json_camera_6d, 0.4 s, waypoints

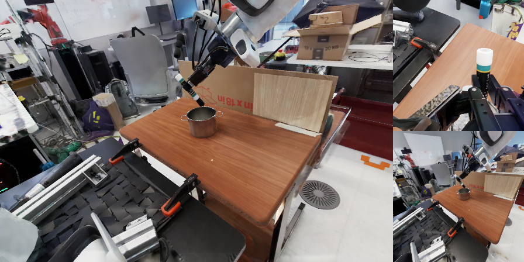R -24 -137 568, -67 52 53, 21 -55 81, 16. Camera 352, -13 -83 -54
{"arm": {"position": [-0.024, -0.137, 0.568], "rotation": [-0.710, -0.653, -0.263, 0.211, -0.554, 0.806], "gripper": 0.016}}

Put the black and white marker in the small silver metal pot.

{"arm": {"position": [-0.012, -0.101, 0.589], "rotation": [-0.712, -0.649, -0.267, 0.207, -0.558, 0.804], "gripper": 0.000}}
